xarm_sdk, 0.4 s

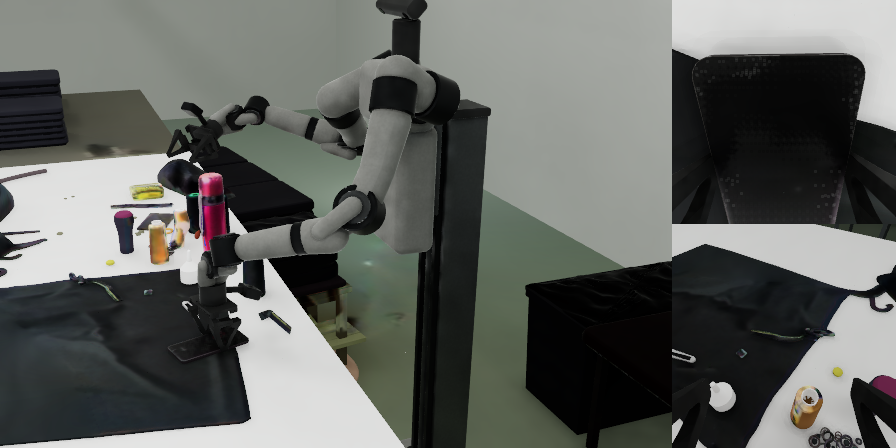R 449 -471 292, 78 46 -42, 50 -86 0, 89. L 480 41 17, 1 2 -100, -27 96 1, 78. Base. Camera 741 1526 824, -32 -88 -34, -94 34 0
right.set_servo_cartesian([448.8, -470.8, 291.9, -179.9, -65.2, 30.1])
right.set_gripper_position(843)
left.set_servo_cartesian([479.6, 40.6, 16.9, 179.3, 0.8, -164.1])
left.set_gripper_position(741)
base.move(0.0, 0.0, 0.0)

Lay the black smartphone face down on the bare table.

right.set_servo_cartesian([448.2, -452.2, 293.4, -181.7, -64.9, 34.6])
left.set_servo_cartesian([472.2, 34.8, 42.9, 181.5, -2.0, -163.2])
left.set_gripper_position(605)
base.move(-0.1, -0.1, 0.0)
